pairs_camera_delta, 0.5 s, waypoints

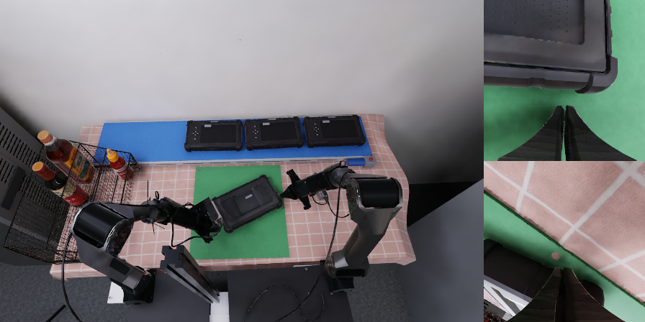R 152 120 1016, -60 34 72, 45 89 -5, 0. L -90 228 963, 57 40 72, 43 60 -67, 0. Camera 965, -2 -51 -86

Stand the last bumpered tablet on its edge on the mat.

R: position x=+4 y=+3 z=+3 rotation rx=-0.1 ry=+0.9 rz=+1.0 | L: position x=+0 y=+0 z=+0 rotation rx=-0.1 ry=+0.1 rz=+0.0
